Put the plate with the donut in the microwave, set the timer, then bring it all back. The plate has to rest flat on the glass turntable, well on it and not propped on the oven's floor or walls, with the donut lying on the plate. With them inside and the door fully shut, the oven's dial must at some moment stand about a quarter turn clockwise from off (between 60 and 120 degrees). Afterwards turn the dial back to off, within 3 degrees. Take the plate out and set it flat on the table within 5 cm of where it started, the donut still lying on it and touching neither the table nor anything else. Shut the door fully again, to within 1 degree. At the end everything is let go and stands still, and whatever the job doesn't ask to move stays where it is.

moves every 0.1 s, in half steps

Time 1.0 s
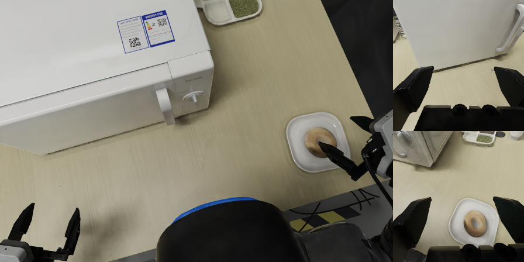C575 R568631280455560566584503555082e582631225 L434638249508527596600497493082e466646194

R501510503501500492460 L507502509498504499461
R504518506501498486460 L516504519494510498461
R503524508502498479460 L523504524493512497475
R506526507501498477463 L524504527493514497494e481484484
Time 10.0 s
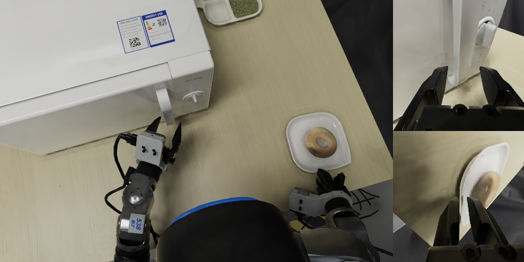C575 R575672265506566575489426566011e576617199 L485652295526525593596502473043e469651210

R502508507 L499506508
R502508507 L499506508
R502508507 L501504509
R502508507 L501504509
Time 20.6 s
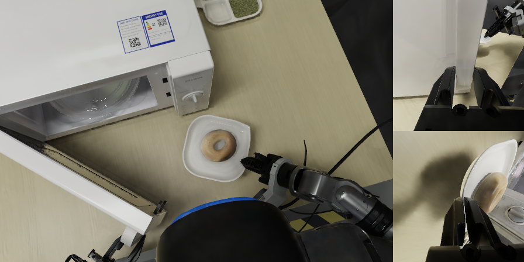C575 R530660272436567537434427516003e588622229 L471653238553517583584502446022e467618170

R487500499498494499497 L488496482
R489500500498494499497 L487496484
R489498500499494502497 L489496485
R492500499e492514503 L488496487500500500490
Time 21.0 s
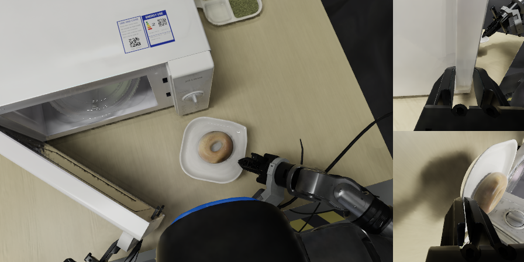C575 R528660272434567534433427515003e587623231 L470653236554516583584502445022e466618170

R491498501500496500497e492514503 L490496487
R490498503500496500497 L490496487
R491498505 L490496487500500500490
R490498503499496502497 L490496487
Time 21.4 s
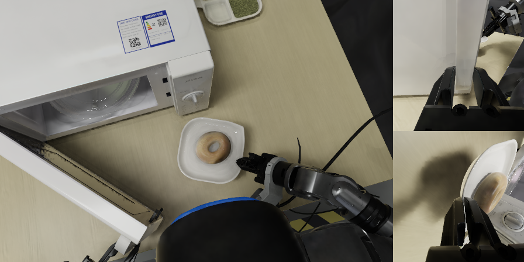C575 R527660272434567533432427513003e587625231 L469653235554516583584502445022e466618171

R491500501 L490496487
R491500501499494502497 L490496487500502500490
R491498501 L490496487
R491498501 L492496488
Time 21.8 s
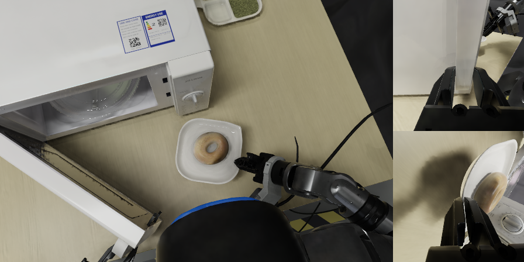C575 R526660272433567532432427511003e586625232 L468653234555515582583501444021e466618171

R491498501500496500497 L492496488
R489498500 L492496488
R491496501 L491496490
R493498502 L495496491
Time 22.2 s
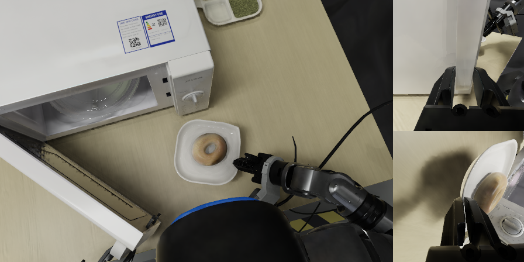C575 R525660272433568531432428511003e586626233 L468653233555515582583501444021e466618171

R495496502 L494496493
R495496502 L496496494
R497496503 L496496494
R497496503 L496496494
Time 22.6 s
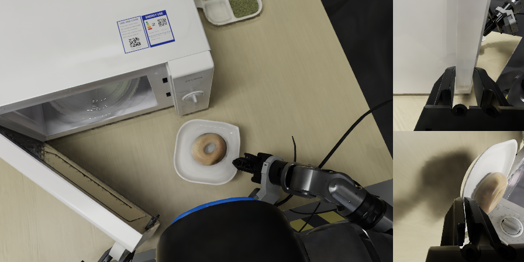C575 R525660272433568531432428510003e586626233 L467653232555516582583501444021e466617171

R497498503 L497496497
L501496498
L500496500
L502496501
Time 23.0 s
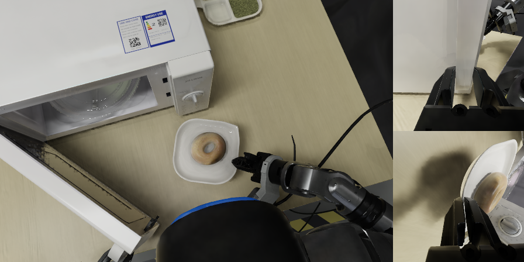C575 R525660272433567531432427510003e586626234 L467653232554516582583501445021e466617170

L502496501
L502496501
R487498499500494500497
R477496499500488500497
R468496498497484501497
R468500494496484499497
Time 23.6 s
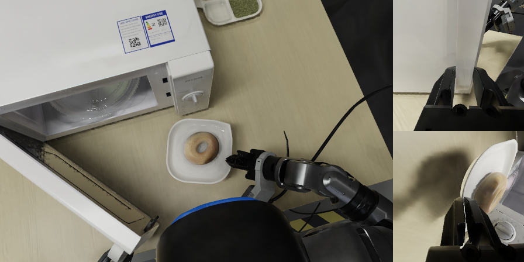C575 R521658274430567526432427505003e584628238 L467653232554516582583501445021e466617170

R468500494496486499497
R468500494498486499497
R478502496498490499497
R480502496498492499497
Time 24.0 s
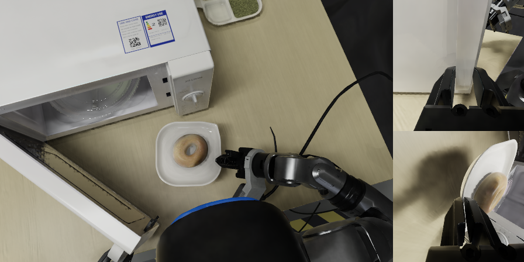C575 R516658273429567521432427501003e582631243 L467653232554516582584500445021e466617170

R477500499498492499497
R469496503500490500497
R469496503498490499497
R470498501498492499497
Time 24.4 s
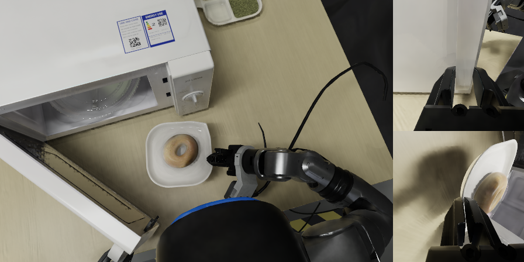C575 R510657274427567516432427497003e577633248 L467653232554516582584500445021e466617170

R470498501498492499497
R470498501501492498497
R473498502501492498497
R474496505
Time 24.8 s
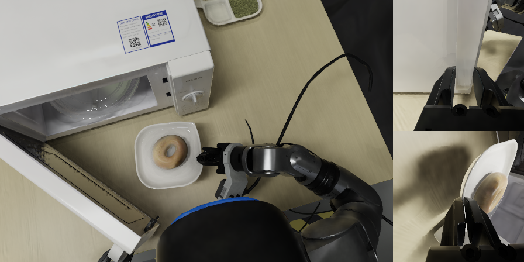C575 R504657275427567513432427493003e573635252 L467653232554516582584500445021e466617170

R474496507
R468494509500498500497
R468494509
R468494509500496500497
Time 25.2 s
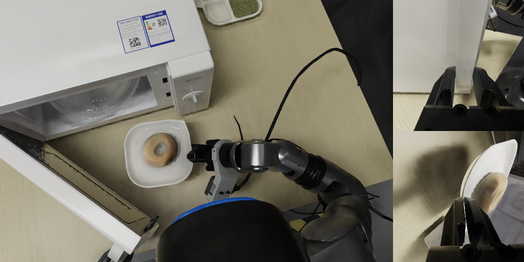C575 R499656276427567511432427492003e568637256 L467653232554516582584500445021e466617170

R468494509
R470496512
R473496509500498500497
R474496511
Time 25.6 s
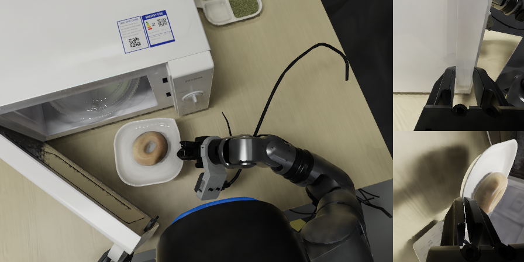C575 R494655277427567509432427492003e563637259 L467653232554516582584500445021e466617170

R473494515503502499497
R469492518
R469492520
R470494521503504499497
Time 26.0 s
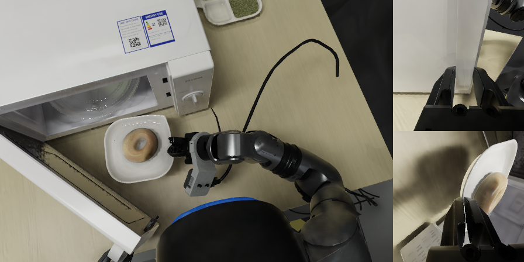C575 R488654279427567509432427493003e558637262 L467653232554516582584500445021e466617170

R470494521503506499497
R470492521504506500497
R474492522504504500497
R475494525504508500497
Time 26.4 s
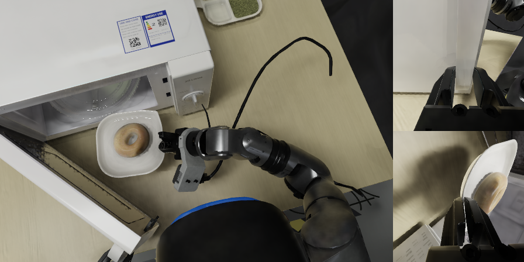C575 R484654281427568511431427495003e553637264 L467653232554516582584500445021e466617170

R475494527504510500497
R472492528504512500497
R473492530504512500497
R471490530504512500497
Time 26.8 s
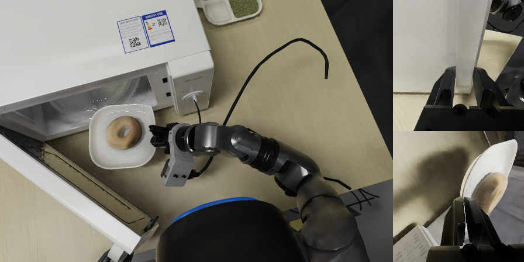C575 R479653284428568515431428499003e548637265 L467653232554516582584500445021e466617170

R473490530506512500497
R473490530506512500497
R479492526506510502497
R478490528506512502497
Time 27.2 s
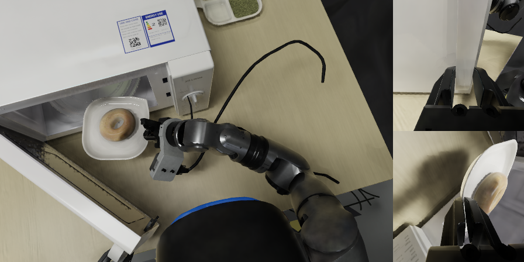C575 R475653287430568519431428503003e544636266 L467653232554516582584500445021e466617170

R478490530506514502497
R473488535506518502497
R476490538506518500497
R476488538506518500497
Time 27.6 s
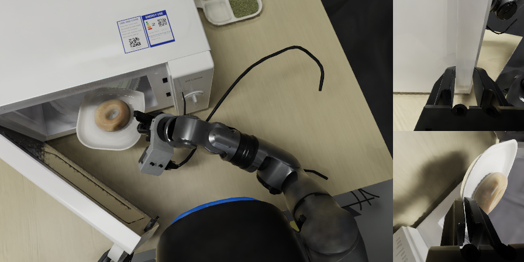C575 R471653291432569526431428510003e539635266 L467653232554516582584500445021e466617170

R482488529506514500497
R482488529506514502497
R481488533506516502497
R477486536506520502497
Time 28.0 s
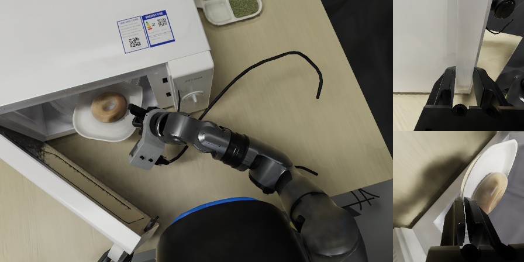C575 R468653295435569532432428516003e535634267 L467653232554516582584500445021e466617170

R478486539506520500497
R480486539508520501497
R480488539508520501497
R478488539506518502497
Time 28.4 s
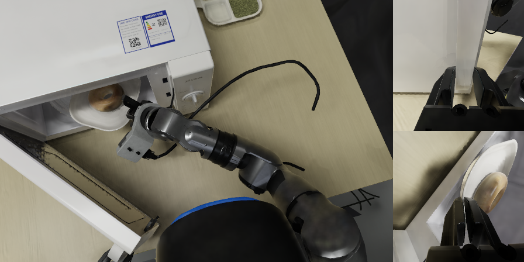C575 R465653299439569539434428524003e529632267 L467653232554516582584500445021e466617170

R478486539506518502497
R478486539506518500497
R480488535506518500497
R484488530508514501497
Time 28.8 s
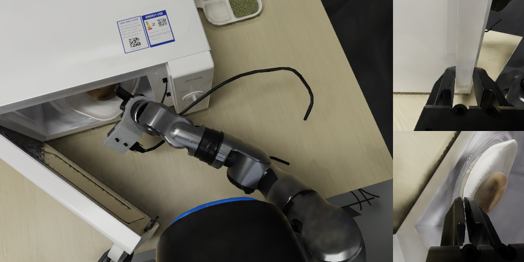C575 R462653303443569544437429530003e524629267 L467653232554516582584500445021e466617170

R486488529508512501497
R485486528508510501497
R484484524508506501497
R488490521506504500497
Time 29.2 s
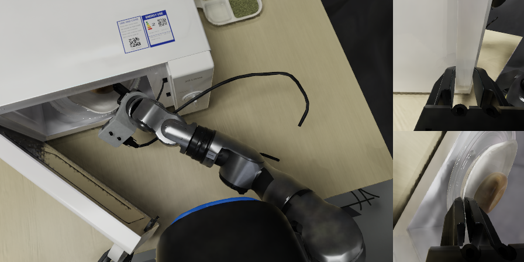C575 R460654307447569549439428534003e520625267 L467653232554516582584500445021e466617170

R486490518506504500497
R483490517506502500497
R483492515506502502497
R489494513
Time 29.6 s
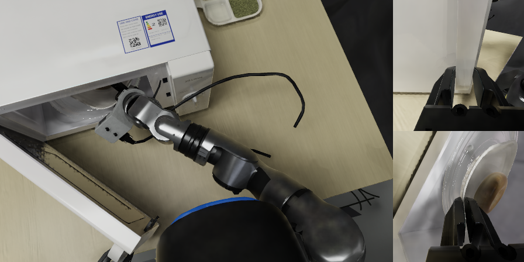C575 R459655309448569551440428535003e517623266 L467653232554516582584500445021e466617170

R490496509
R489492506506498500497
R490492505506498500497
R490492505506498500497
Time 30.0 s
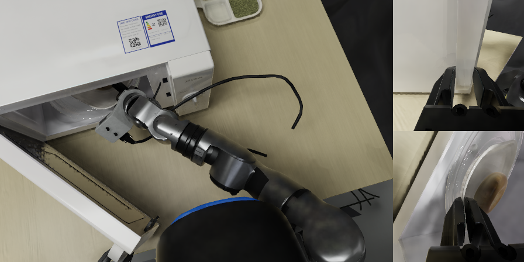C575 R458657310449569551440429537003e516621266 L467653232554516582584500445021e466617170

R489490506507498503497
R489488506507498503497
R490486505507498503497
R490488505506496500497
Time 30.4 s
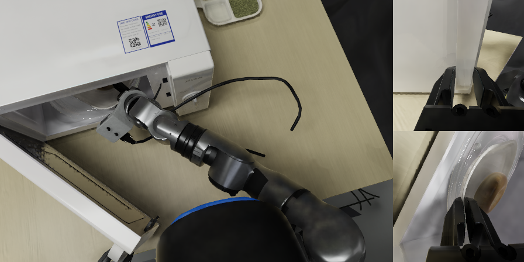C575 R458658310449569551441428537003e515621266 L467653232554516582584500445021e466617170

R488488502506496500497
R490490503506496500497
R490490503508498501497
R490490503506498500497
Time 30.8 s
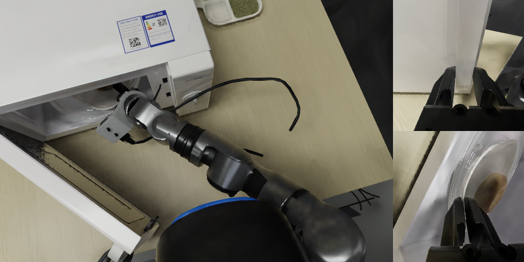C575 R458659310449569551441428537003e515620265 L467653232554516582584500445021e466617170

R492492503506498500497
R495494502506496500497
R495494502504496500497
R494492500504496500497
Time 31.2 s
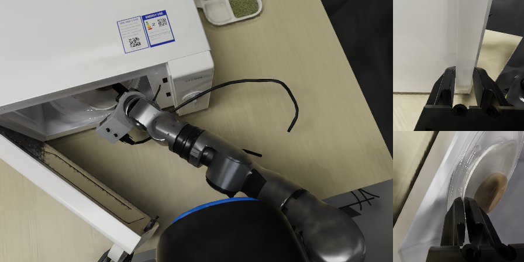C575 R458659310448568552442427536003e514620265 L467653232554516582584500445021e466617170

R497494501
R496492500
R496492500
R496494500
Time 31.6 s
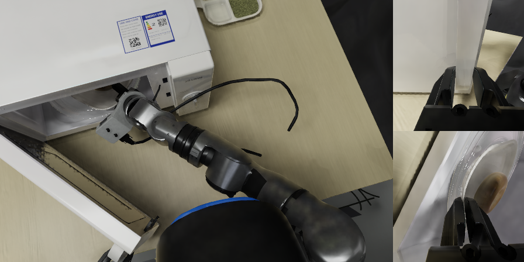C575 R457659310448568552441427536003e514620265 L467653232554516582584500445021e466617170

R497494501
R497494501
R496494500
R499496504
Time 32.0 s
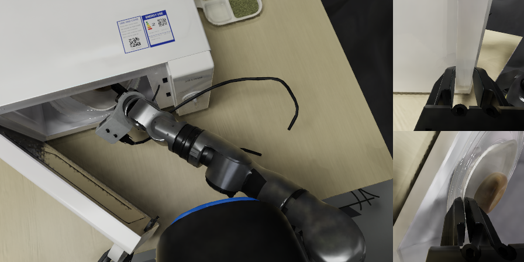C575 R457659310448568552440428535003e514620265 L467653232554516582584500445021e466617170

R499496504
R497496501
R497496501
hold
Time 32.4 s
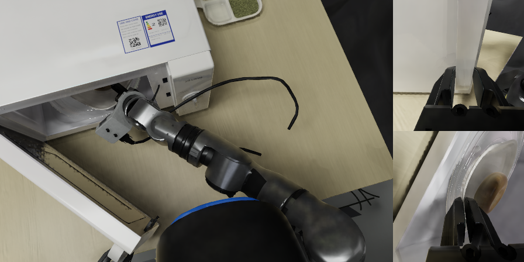C575 R457659310447567552441427534003e514620265 L467653232554516582584500445021e466617170

hold
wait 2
R503504499
R503506499
R501508496
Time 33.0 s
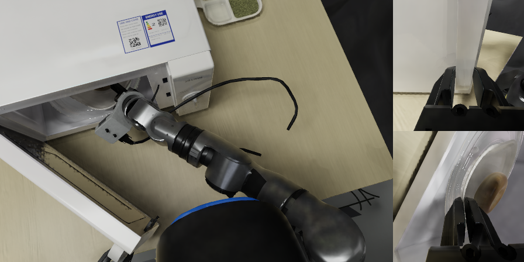C575 R457659310447567552441427534003e514620265 L467653232554516582584500445021e466617170

R503508497
R503510497
R501508496
R503510497
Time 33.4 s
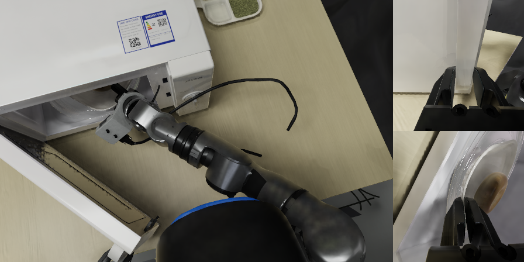C575 R457659310447567552441427534003e514620265 L467653232554516582584500445021e466617170

R505512498
R505512498
R506512496
R505512498
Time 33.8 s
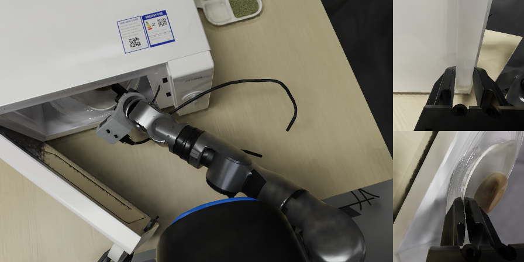C575 R457660310446566553442426534003e514621265 L467653232554516582584500445021e466617170

R504510495
R508512497
R500500500500500500497
hold
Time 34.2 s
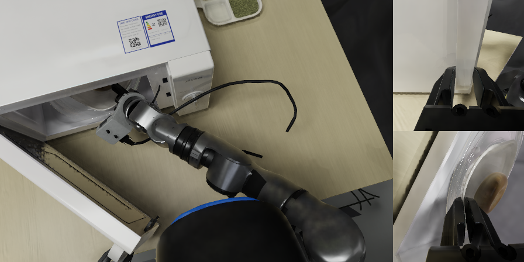C575 R457660310446566553442426533003e514621265 L467653232554516582584500445021e466617170

hold
hold
hold
R502498501500502500514
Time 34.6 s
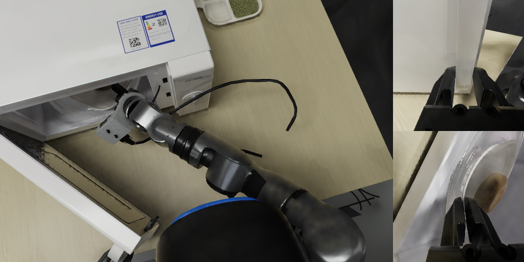C575 R457660310446566553442426533004e514621265 L467653232554516582584500445021e466617170

R502496501500502500508
R503492497
R509492493
R511484489
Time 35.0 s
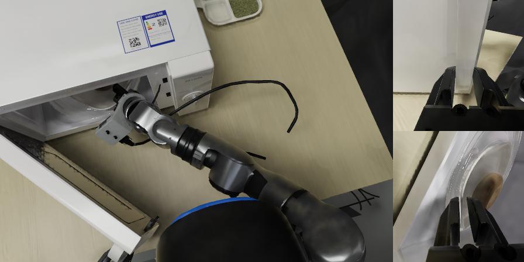C575 R458658309447566553442426534011e516623265 L467653232554516582584500445021e466617170

R513478488
R510474487
R510470487
R507480492
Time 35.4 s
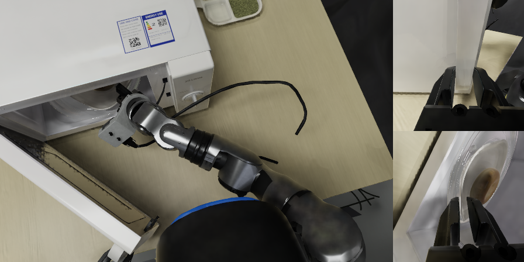C575 R460655307447566553442426534010e520627265 L467653232554516582584500445021e466617170

R500488494
R501496498
hold
hold
